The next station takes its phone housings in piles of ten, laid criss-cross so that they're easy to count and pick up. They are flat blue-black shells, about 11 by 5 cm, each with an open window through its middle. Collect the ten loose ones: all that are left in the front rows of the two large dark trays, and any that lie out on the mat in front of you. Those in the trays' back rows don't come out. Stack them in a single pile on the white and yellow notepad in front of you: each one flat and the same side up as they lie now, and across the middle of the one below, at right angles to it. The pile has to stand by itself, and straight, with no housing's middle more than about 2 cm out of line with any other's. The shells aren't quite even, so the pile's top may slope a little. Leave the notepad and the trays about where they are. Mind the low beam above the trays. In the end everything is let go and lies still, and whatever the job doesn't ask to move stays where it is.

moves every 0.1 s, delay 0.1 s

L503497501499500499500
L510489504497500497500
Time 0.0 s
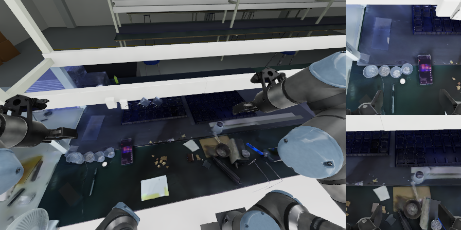C547 R571602348490588547598502517087 L396606316494589545599498516088

L520478507493500495500
L533464511489501492500
L546453514484501491500
L557444516480501491500
L567439516477501493500
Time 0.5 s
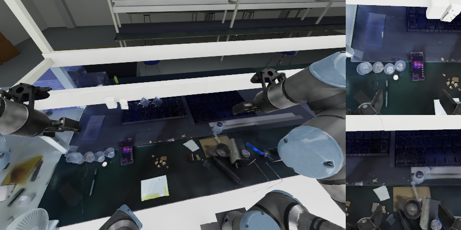C547 R571602348490588547598502517087 L404597319501593536598493516088

L573438514475501496500
L576440511475501499500
L574445508476501502500
L569452505479501505500
L559461502483502506500
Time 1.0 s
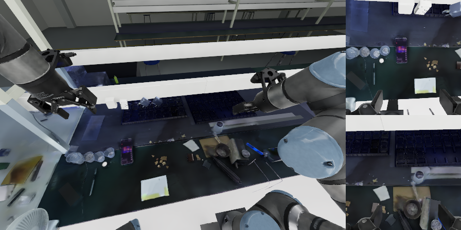C547 R571602348490588547598502517087 L426579323505599511598494517088

L545472500487502505500
L529482499492501504500
L517490499495501503500
L509495500
L504497500
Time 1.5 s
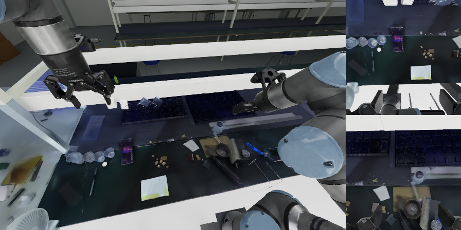C547 R571602348490588547598502517087 L437572323500600500599500516088

L502498500
hold
hold
hold
hold
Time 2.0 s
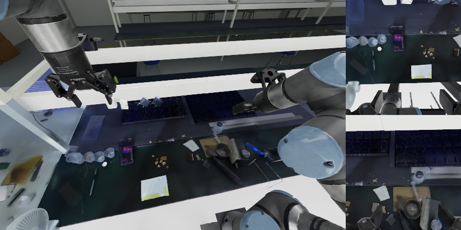C547 R571602348490588547598502517087 L438572323500600499599501516088

hold
R500501502
R498505509
R497511519501500501500
R495519532
R494528545503500501500
R496537556503500501500
R499546564504500501500
